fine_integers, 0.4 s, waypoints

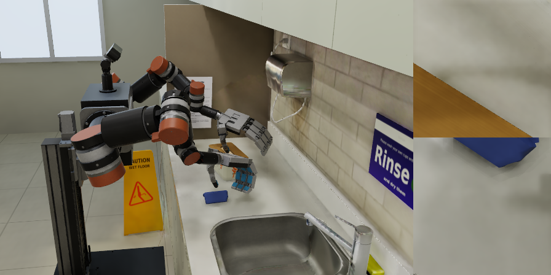R 457 -258 73, -19 -14 -97, -98 -2 20, 58, tips -99 -58 141, -113 -131 143, -84 -145 139, -59 -164 137. L 578 33 117, 18 35 -92, 97 -21 11, 144, tips -104 36 147, -158 206 126, -126 220 127, -95 235 127. Camera 173 -1768 840, 13 93 -34, 99 -14 0
45679,-25822,7270,20896,-20222,-627,5810,-9912,-5782,14061,-11303,-13147,14291,-8447,-14529,13910,-5922,-16402,13682,57753,3350,11702,-22630,-18664,-5579,14407,-10415,3603,14699,-15768,20582,12609,-12573,21975,12745,-9494,23514,12653

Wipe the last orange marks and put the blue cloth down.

45251,-26092,5990,20441,-20143,-835,6020,-9912,-5784,14060,-11293,-13133,14287,-8443,-14522,13908,-5922,-16402,13682,57740,3349,11724,-22638,-18662,-5592,14449,-10375,3658,14689,-15816,20653,12556,-12569,21970,12749,-9524,23565,12623
